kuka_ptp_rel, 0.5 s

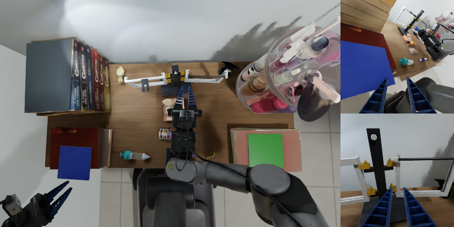R joints -42 -19 94 -74 49 90 33, 449 -75 105, 99 -9 -9, -9 -100 0, 21. L joints 36 76 -34 -78 14 -70 33, 118 367 126, 65 -67 -36, -38 -70 60, 35. Camera 319 -39 700, 7 4 -100, -5 -100 -5

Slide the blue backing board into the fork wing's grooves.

R: GRIP(22.4)
L: PTP_REL {A1 0.14, A2 -22.43, A3 -4.15, A4 16.02, A5 12.43, A6 -14.44, A7 -16.88}
L: GRIP(28.2)
